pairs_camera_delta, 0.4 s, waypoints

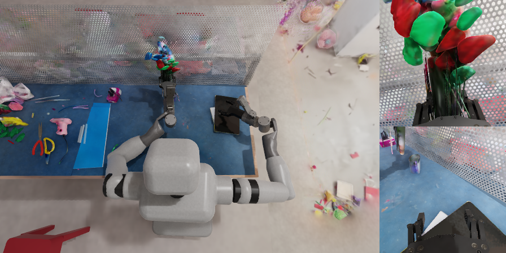R 197 -118 1178, -71 -44 55, 65 -71 27, 71. L -121 -277 1092, -7 -98 17, 98 -4 17, 49. Camera 1192, 1 -35 -94

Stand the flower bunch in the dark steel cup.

R: position x=+0 y=+0 z=+0 grip=+1 | L: position x=+0 y=-8 z=+0 rotation rx=+2.0 ry=+1.0 rz=-3.7 grip=-41
